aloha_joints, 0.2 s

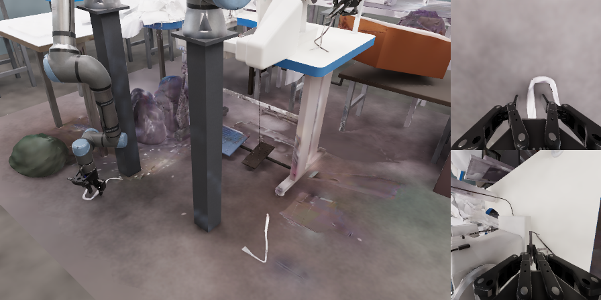R joints -109 -132 -87 -69 127 -27, 592 -477 890, -4 64 -77, 3 -77 -64, 10. L joints -229 -243 -36 4 91 14, -244 266 15, 8 4 -100, -45 89 0, 57. Camera -857 -1141 1213, 63 54 -55, 66 -75 2
[-3.993, -4.237, -0.634, 0.071, 1.595, 0.245, 0.65, -1.895, -2.298, -1.525, -1.201, 2.210, -0.478, 0.11]

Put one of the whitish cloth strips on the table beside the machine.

[-3.993, -4.237, -0.634, 0.071, 1.595, 0.245, 0.65, -1.859, -2.471, -1.359, -1.171, 2.221, -0.433, 0.00]
